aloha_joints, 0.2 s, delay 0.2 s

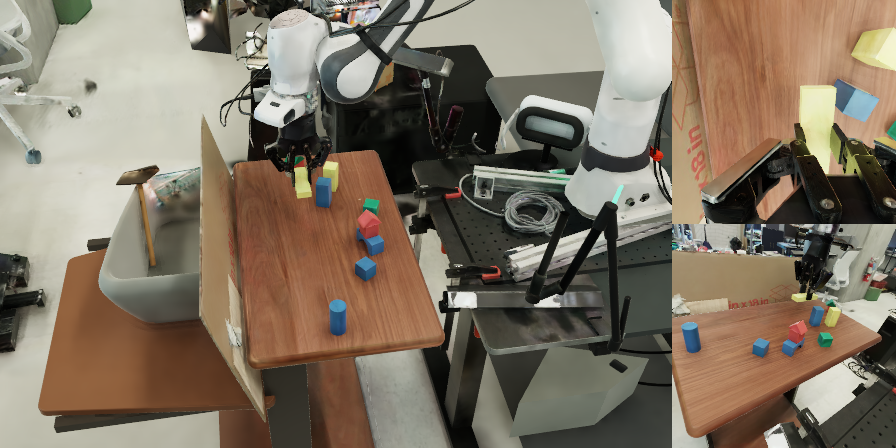R joints -27 33 23 -107 -16 136 -89, 628 -59 88, -2 2 -100, -100 -7 2, 29. Camera 679 1067 913, -8 -76 -64, -99 11 0
[-0.477, 0.570, 0.407, -1.869, -0.288, 2.375, -1.555, 0.33]

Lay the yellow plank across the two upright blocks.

[-0.531, 0.378, 0.348, -2.111, -0.205, 2.480, -1.293, 0.00]
